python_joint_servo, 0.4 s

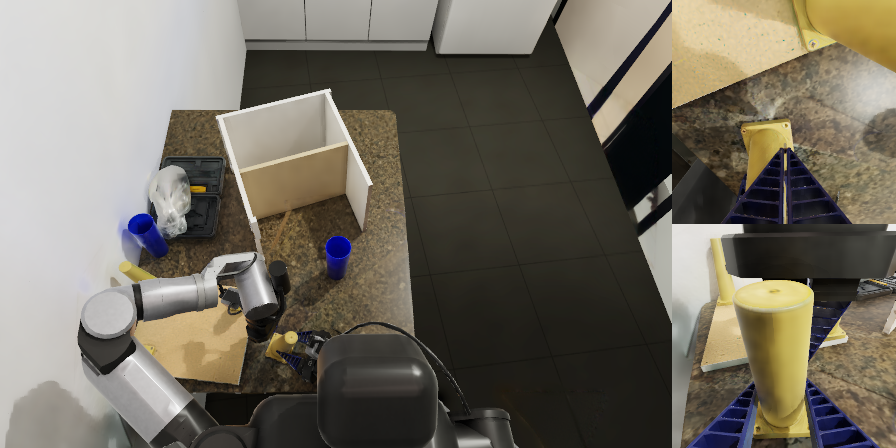R joints -4 -23 44 -126 -42 34 -120, 264 139 59, 37 91 -20, 93 -38 0, 41. L joints 78 147 87 -122 99 68 -44, 301 164 64, 0 0 -100, 89 -46 0, 5. Camera -33 40 1172, 49 -3 -87, -3 -100 2
right.servo_j([-0.076, -0.398, 0.770, -2.198, -0.726, 0.597, -2.091])
right.gripper.move(0.041)
left.servo_j([1.369, 2.567, 1.520, -2.134, 1.726, 1.193, -0.760])
left.gripper.move(0.005)

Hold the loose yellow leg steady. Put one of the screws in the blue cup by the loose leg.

right.gripper.move(0.027)
left.servo_j([1.358, 2.561, 1.527, -2.138, 1.738, 1.203, -0.755])
left.gripper.move(0.000)
